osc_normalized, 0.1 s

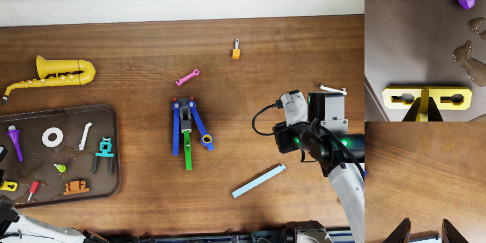R 272 -225 173, 47 13 -87, 26 -97 0, 28. L 193 551 30, 5 -1 -100, -16 -99 1, 7. Camera 27 35 890, 36 -1 -93, -4 -100 0

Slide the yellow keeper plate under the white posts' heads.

[0.000, 0.000, 0.000, 0.000, 0.000, 0.000, 0.39, 0.010, -0.004, 0.065, -0.006, 0.004, 0.002, 1.00]
